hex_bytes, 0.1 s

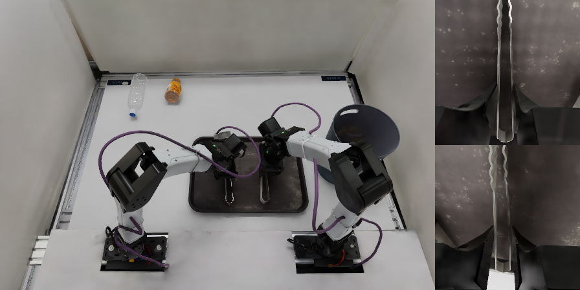R 147 914 431, -17 97 18, 98 18 -4, 21. L 18 920 430, 14 91 40, 98 -18 5, 21. Camera 945, -2 86 52, 100 2 0

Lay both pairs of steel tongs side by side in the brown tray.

8057FD7FE800800800FFF80080080080B7FF811FFF
